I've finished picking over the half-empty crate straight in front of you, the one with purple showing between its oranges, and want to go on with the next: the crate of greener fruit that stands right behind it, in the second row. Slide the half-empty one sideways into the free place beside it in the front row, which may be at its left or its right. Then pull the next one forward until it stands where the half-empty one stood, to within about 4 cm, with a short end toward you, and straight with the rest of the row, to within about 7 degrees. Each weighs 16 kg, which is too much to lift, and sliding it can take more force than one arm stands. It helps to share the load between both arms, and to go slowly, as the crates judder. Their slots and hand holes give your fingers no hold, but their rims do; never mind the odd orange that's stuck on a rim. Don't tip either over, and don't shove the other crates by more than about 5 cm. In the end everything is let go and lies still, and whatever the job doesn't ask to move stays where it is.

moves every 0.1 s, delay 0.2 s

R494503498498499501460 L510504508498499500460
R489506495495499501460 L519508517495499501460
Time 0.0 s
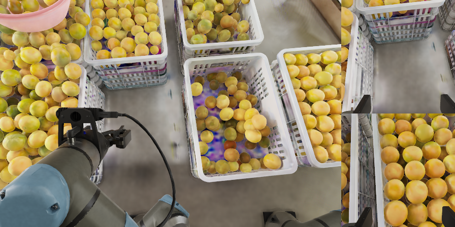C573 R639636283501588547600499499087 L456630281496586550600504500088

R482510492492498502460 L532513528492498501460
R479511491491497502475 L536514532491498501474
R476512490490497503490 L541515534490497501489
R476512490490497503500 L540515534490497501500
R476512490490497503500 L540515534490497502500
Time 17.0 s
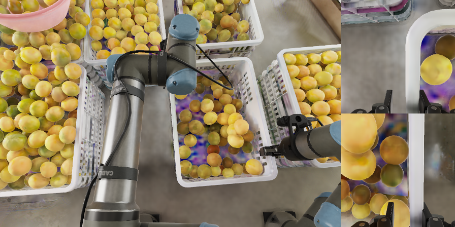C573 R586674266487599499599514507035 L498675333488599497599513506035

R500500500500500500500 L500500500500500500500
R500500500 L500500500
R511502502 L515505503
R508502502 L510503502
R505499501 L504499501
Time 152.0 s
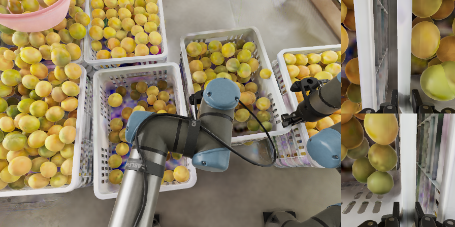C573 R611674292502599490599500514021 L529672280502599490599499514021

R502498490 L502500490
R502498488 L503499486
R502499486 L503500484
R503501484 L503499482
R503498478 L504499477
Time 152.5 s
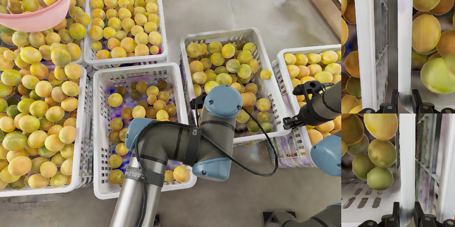C573 R611674291502600491599500514021 L530672278502600491599499514021

R503499484 L504498480
R504497478 L504497475
R500500500500500500500 L500500500500500500500
L500500500
R499501510 L499501510
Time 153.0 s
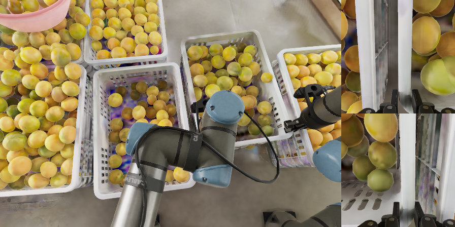C573 R612672285502600491599500514021 L530671273502600492599499515021

R500500506 L499501505
R500500505
hold
hold
hold
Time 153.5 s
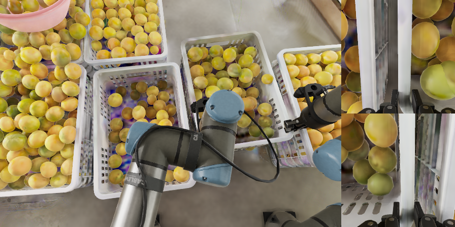C573 R612673287502600491599500514021 L530672275502600492599499515021

R500501494 L501501494
R501503489498499500500 L502502488498500500500
R501503486 L502501486
R501501489 L502499488
R501498490 L502499489
R502498487 L502499485
R502499485 L503499483
R503498481 L503498478
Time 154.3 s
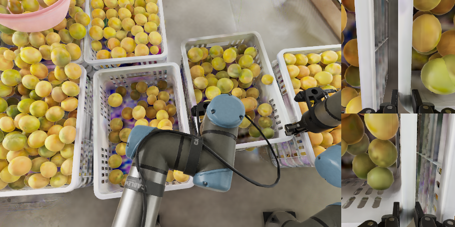C573 R612673284502600490599500514021 L530672273502600491599500515021

R500500500500500500500 L500500500500500500500
R500500500 L500500500
R501499497 L499501506
R500498497 L499501502
hold
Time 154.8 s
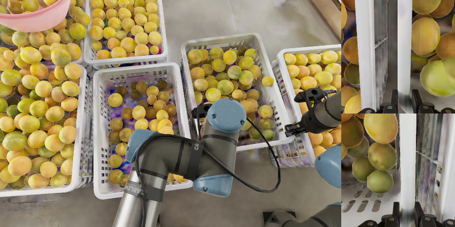C573 R612673283502600490599500514021 L530672271502600491599500515021

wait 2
R500501498 L501499497
R500503496 L501499494499500500500
R500503493 L502499491
R500501492 L502499490
R501499490 L502499489
R502499486 L502499486
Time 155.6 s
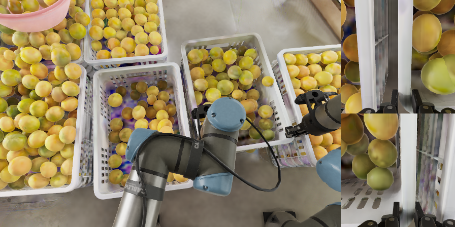C573 R612673282502600491599500514020 L531672270502600491599500515021

R502500485 L503500484
R503498480 L503500482
R503497478 L503499478
R500500500500500500500 L500500500500500500500
R500500500 L500500500
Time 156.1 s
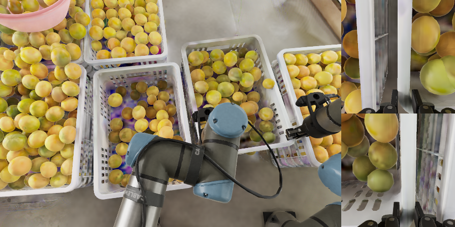C573 R612674281501600491599500514021 L531672269502600492599500515021

R498504515 L498501518
R499501508 L499499510
L500500504
hold
hold
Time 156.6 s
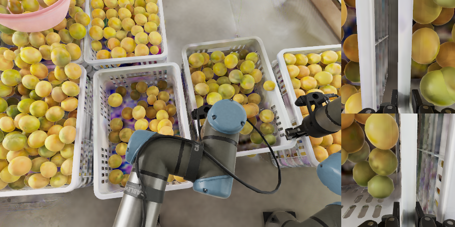C573 R612674281501600491599500514021 L531672270502600492599500515021

R501499496 L501499494
R501498492499500500500 L502500488499501500500
R502499488 L502500483
R501501490 L502501486
R501500491 L501500489
R501499492 L501500491
R501498490 L501500489
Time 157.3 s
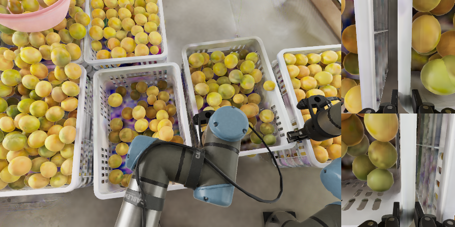C573 R613674277501600490599500514021 L531672265502600491599500515021

R502499487 L502500485
R502500485 L503500483
R500500500 L500500500500500500500
R500500500500500500500 L500500500
R500499496
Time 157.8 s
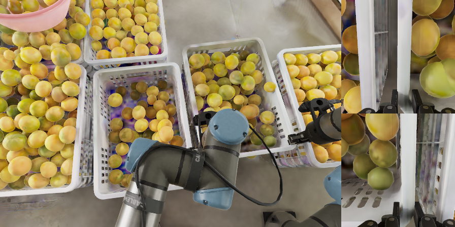C573 R613673277501600492599500514021 L531672266502600493599499515021

R500499496 L500501503
hold
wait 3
R500502500499500499500 L499499497498501500500
R500504499497501499500 L499499493497502500500
R501503496 L500499491497501500500
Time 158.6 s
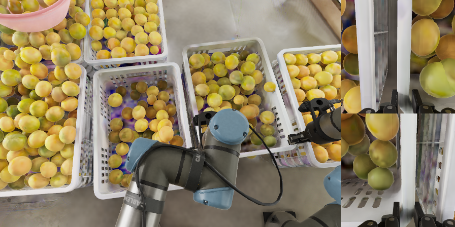C573 R613673276501600492599500514021 L531672266502600492599499515021

R501500493 L501500491
R501498490 L502499489
R502498487 L503499486
R502497482 L503500483
R502496479 L504498477
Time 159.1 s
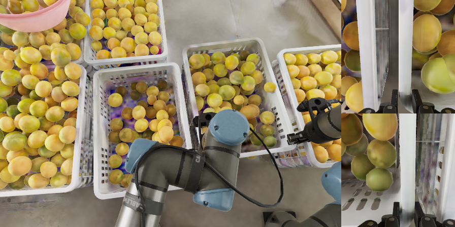C573 R613674276502599490599500513021 L531672265501600491599500514021

R500500500500500500500 L500500500500500500500
R500500500
R499503511 L499502510
R500501505 L499501505
L499501504
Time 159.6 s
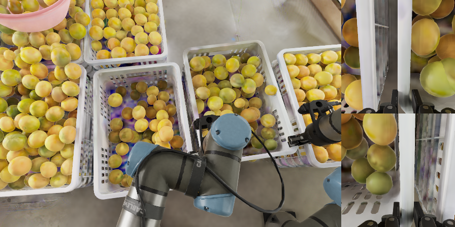C573 R613674275502599490599499513021 L531672263501600492599500514021

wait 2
R499498494 L501500494
R498498488 L501500489499501500500
R498499486 L501501487
R500501489 L501501490
R501500491 L501501491
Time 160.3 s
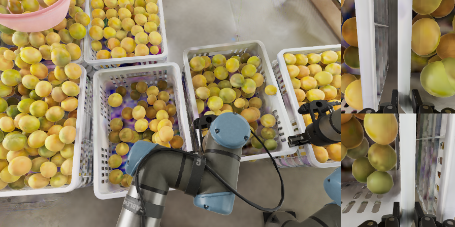C573 R613673273502600490599500513021 L531672261501600490599500513021

R502499490 L502500488
R502499487 L503500485
R503500485 L503499483
R503498480 L503499477
R503500484 L503499480
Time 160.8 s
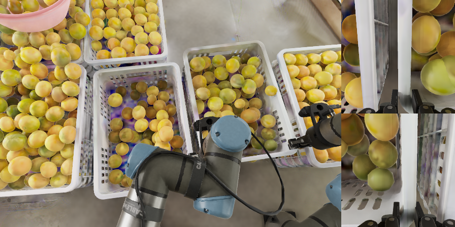C573 R613673270501600492599500513021 L532672259501600492599500513021

R504498478 L504498475
R500500500500500500500 L500500500500500500500
R500500500 L500500500
R498503516 L499501507
R498501510
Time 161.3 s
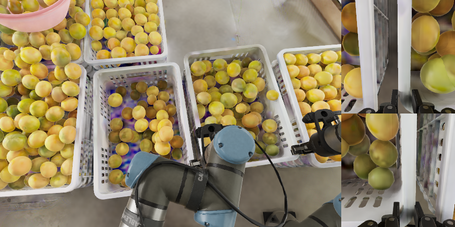C573 R613673268501600492599500513021 L532671257501600492599500514021

R499501504
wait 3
R501500494 L500500497
R502501488498500500500 L501502493498500500500
R503501484 L501503490
R503501486 L502503489
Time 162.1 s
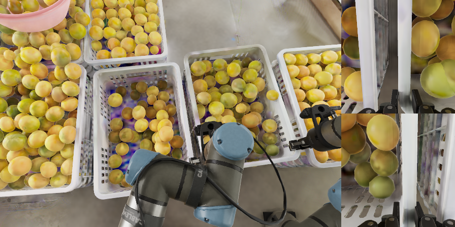C573 R613673269501600492599500513021 L532671257501600491599500513021

R502500489 L501501490
R502499489 L502500488
R502499487 L502500485
R503499484 L502500482
R503498481 L503499478
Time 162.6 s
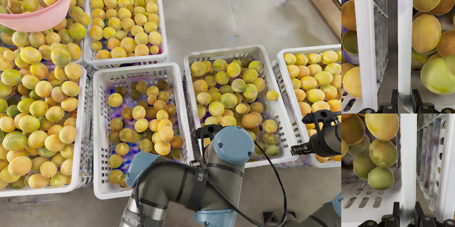C573 R614673266501600491599500513021 L532672256501600491599500514021

R502500484 L502501484
R503499479 L503499475
R500500500500500500500 L500500500500500500500
R500500500 L500500500
R499501508 L499502511
